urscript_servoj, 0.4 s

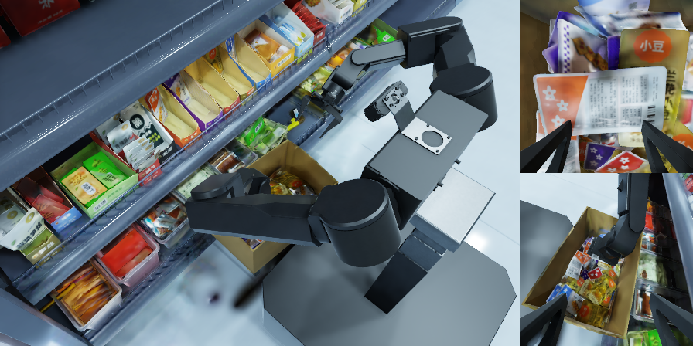R joints -57 58 76 -110 -38 43 10, 325 -116 552, 3 81 -58, 94 17 28, 83. L joints 58 -17 -113 68 -119 29 64, 331 108 268, -21 21 -95, 97 -4 -22, 69. Camera -86 559 1455, 38 -42 -83, -74 -67 0
servoj([-0.9959, 1.0080, 1.3272, -1.9195, -0.6696, 0.7521, 0.1743]) # right
rq_move(44) # right
servoj([1.0092, -0.2891, -1.9806, 1.1840, -2.0699, 0.4978, 1.1119]) # left
rq_move(80) # left

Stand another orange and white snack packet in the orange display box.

rq_move(40) # right
servoj([1.0299, -0.2732, -1.9766, 1.1242, -2.1229, 0.5463, 1.0463]) # left
rq_move(77) # left
